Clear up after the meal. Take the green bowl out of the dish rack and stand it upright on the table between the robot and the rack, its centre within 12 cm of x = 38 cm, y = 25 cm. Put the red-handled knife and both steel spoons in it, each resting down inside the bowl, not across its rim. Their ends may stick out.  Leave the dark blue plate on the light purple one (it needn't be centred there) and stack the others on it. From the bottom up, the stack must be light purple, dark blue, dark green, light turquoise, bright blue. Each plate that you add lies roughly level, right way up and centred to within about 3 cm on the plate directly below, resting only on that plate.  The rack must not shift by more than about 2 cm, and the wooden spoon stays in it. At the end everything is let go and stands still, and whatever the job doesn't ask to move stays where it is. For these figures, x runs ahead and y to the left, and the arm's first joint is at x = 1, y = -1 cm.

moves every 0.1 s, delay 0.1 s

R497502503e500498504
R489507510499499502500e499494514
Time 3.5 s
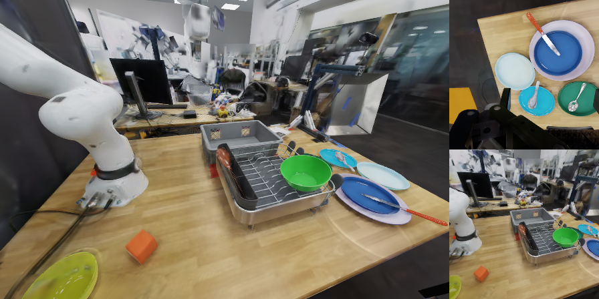C533 R648504319522596517403524493089e653430190

R476515521498498504500e498488529
R460525533497497506500e496482549
R445536544495496508500e492478569
R433548552493496509500e487478586
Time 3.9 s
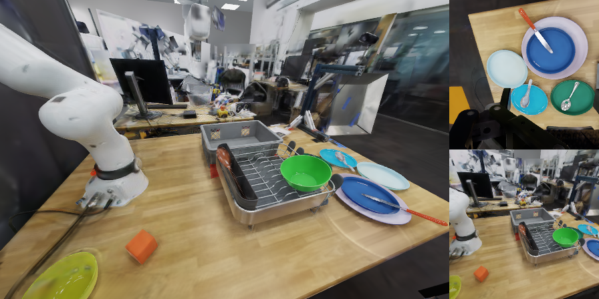C533 R642508323518597517403520490089e653428196

R425559556492497510500e481482600
R420570555491498510500e475489609
R418579552490500510500e469499611
R419584546490501510500e465509609
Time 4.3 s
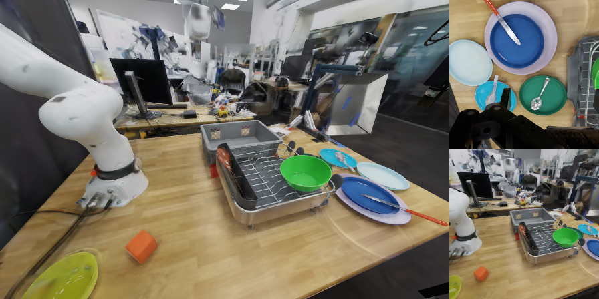C533 R621525336508599511402510484089e649423220

R424585539491502509500e463518601
R431582531492502507500e464524590
R441574523493503506500e467527575
R453560517495503505500e472526558
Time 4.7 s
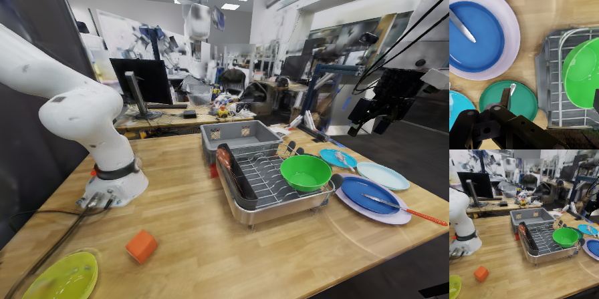C533 R600551345500600502402500483089e640426246

R468541514497503503500e480520539
R482520511498503502500e488512522
R490506509
R494498507
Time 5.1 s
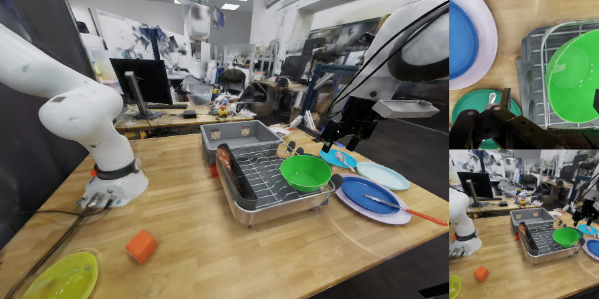C533 R591565347497600498401497484089e634432259

R496496505
R497497503
R497498502
R498498501
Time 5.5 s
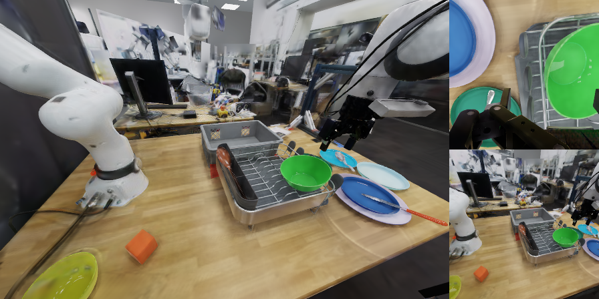C533 R590564348497600499401496485089e634433260

hold
hold
hold
hold
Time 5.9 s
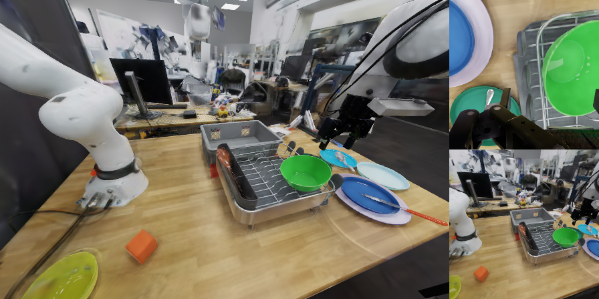C533 R590564349496600499401496486089e633433260

hold
R500513497500503501460
R500523495500505502460
R500529495501506502460
R500531497502506502460
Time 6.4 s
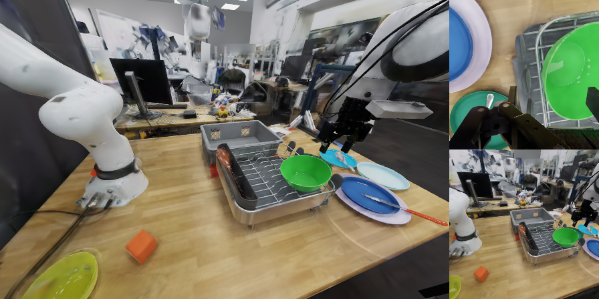C533 R590567348495600497401495489072e633433261

R500527498502505502467
R499522499503504502476
R499517499503503501485
R499513499503502501495
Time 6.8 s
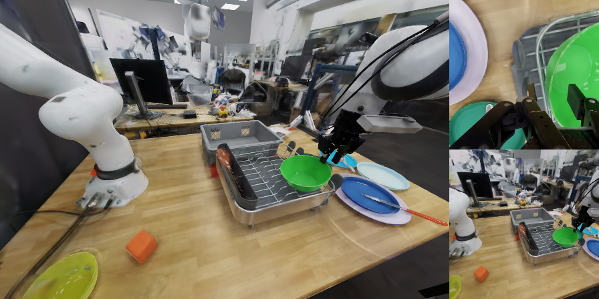C533 R590574347494600497400494494037e631436265

R499510499503502501500
R500509499503501501500
R500510500503501501500
R500510499503501501500
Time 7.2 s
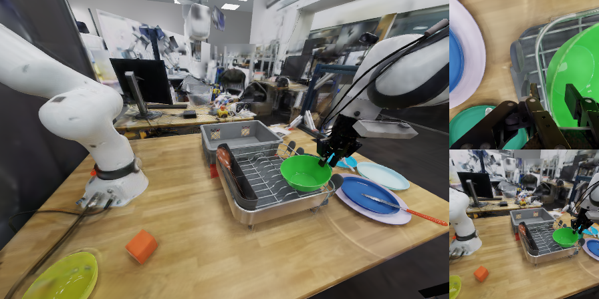C533 R589578347494600497400494495035e630437267

R500508499
R500505499
R500503499
hold
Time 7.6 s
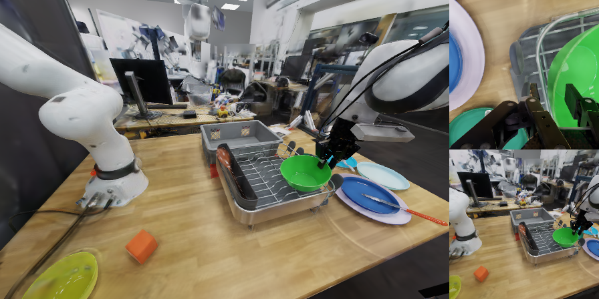C533 R589580347494600498400494496035e630438268

hold
R501500498
R501499498
R500498499
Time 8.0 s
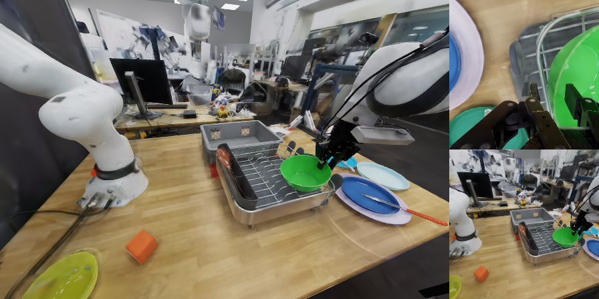C533 R589581347493600500400493496035e630438268

R500497499
R500497499
R500497499
R500497499
R500498499
R500499498
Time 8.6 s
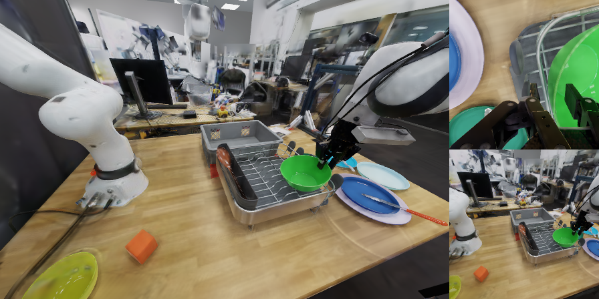C533 R589580347493600500400493496035e630438267

R500499498
hold
hold
hold
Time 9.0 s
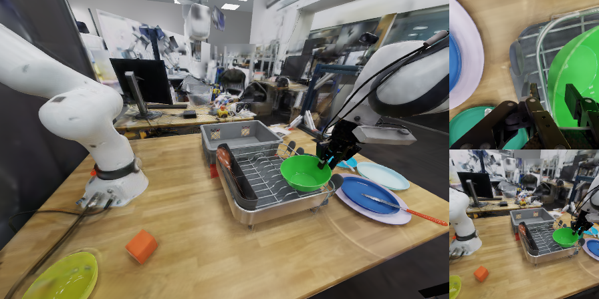C533 R589580347493600500400493496035e630438267

hold
R500500500499500500466
R500500500499500500466
R501500500499500500469
R501500500499499500478
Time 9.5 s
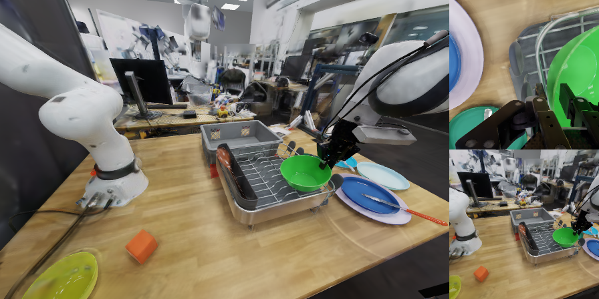C533 R589580347493600500400493496018e630437267

R501500500499499500487
hold
hold
hold
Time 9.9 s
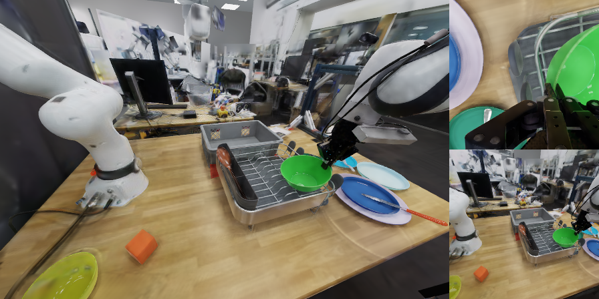C533 R589580347493600500400493496004e630437267

hold
R501501501
R501501501
R501501502
